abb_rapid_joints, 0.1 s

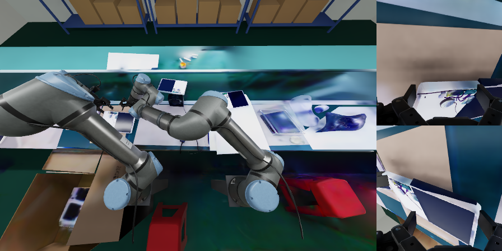R joints -35 -152 -51 -44 126 63, 501 453 62, -31 59 -75, -13 -81 -58, 88. L joints -43 -130 -77 -89 84 39, 527 627 44, -21 -40 -89, 18 -91 36, 88. Camera 67 0 771, 42 1 -91, 1 -100 -1
T_ROB_R: MoveAbsJ [-35.2,-151.8,-51.3,-44.4,126.1,63.0], vmax, fine, tool0;
T_ROB_R: g_MoveTo 87.6;
T_ROB_L: MoveAbsJ [-43.3,-129.9,-77.1,-88.7,83.6,39.4], vmax, fine, tool0;
T_ROB_L: g_MoveTo 87.6;

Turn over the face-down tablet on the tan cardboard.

T_ROB_R: MoveAbsJ [-35.2,-152.8,-51.1,-43.3,125.9,63.0], vmax, fine, tool0;
T_ROB_L: MoveAbsJ [-43.5,-131.1,-77.2,-87.5,83.4,39.2], vmax, fine, tool0;
